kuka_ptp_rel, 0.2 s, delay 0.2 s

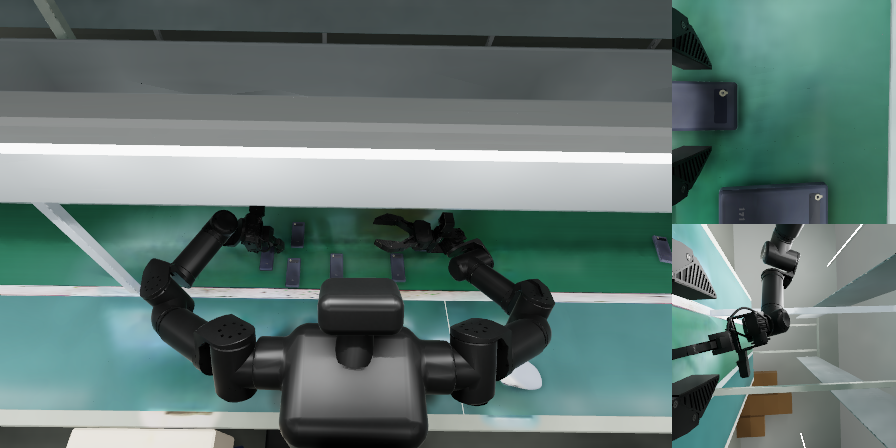R joints -43 -55 69 -81 -74 -29 68, 455 -89 232, 0 99 12, 100 0 0, 72. L joints -56 53 -58 -84 124 59 59, 505 283 19, 21 0 -98, 1 -100 0, 72. Camera -181 43 1219, 56 -1 -83, 1 -100 1

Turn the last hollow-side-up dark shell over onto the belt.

R: GRIP(72.1)
L: PTP_REL {A1 -2.76, A2 0.94, A3 0.24, A4 -1.05, A5 6.20, A6 1.14, A7 5.22}
L: GRIP(72.0)
